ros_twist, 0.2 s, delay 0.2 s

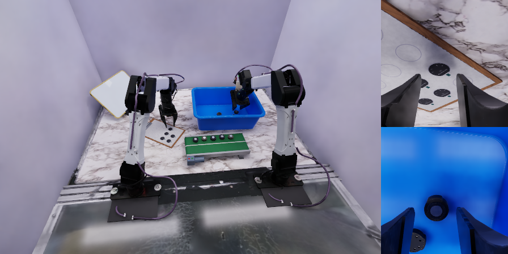R 484 -250 44, 56 6 -83, 10 -100 0, 46. L 373 165 32, 1 0 -100, 19 -98 0, 39. Camera -386 112 710, 73 -6 -68, -8 -100 0

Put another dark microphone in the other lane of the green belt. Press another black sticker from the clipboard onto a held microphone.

right_twist: {linear: {x: -0.001, y: 0.000, z: -0.021}, angular: {x: 0.00, y: 0.00, z: 0.00}}
right_gripper: {position: 0.046}
left_twist: {linear: {x: -0.002, y: 0.001, z: -0.018}, angular: {x: -0.01, y: 0.02, z: 0.00}}
left_gripper: {position: 0.040}
